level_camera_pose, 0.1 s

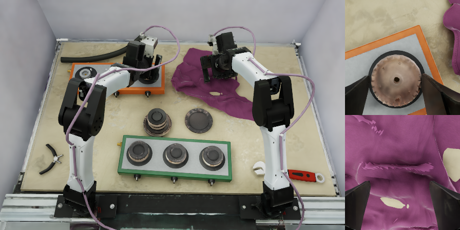R 195 925 701, -15 87 48, 97 2 25, 87. L -88 883 708, 27 61 74, 94 0 -34, 72. Camera 962, 1 87 49, 100 -1 0
R549731425485587548597502525087 L478721427527561574594500466072

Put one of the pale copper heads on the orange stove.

R555732431488584553598501521088 L478721427527562574594500466056
